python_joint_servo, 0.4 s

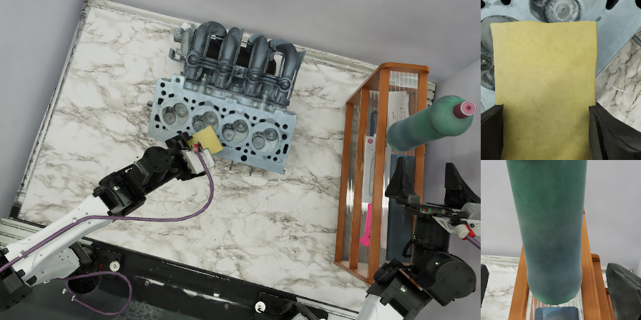R joints -29 75 67 18 -37 7, 413 -413 412, 98 15 14, 15 -99 -2, 87. L joints -36 88 61 -5 1 20, 369 57 179, 68 -51 -53, -71 -64 -30, 57. Camera 249 -94 1072, 13 4 -99, 25 -97 0
right.servo_j([-0.504, 1.313, 1.171, 0.311, -0.653, 0.124])
right.gripper.move(0.087)
left.servo_j([-0.628, 1.529, 1.060, -0.086, 0.016, 0.356])
left.gripper.move(0.057)

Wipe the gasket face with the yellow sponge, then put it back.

left.servo_j([-0.812, 1.673, 1.233, -0.065, -0.199, 0.250])
left.gripper.move(0.052)
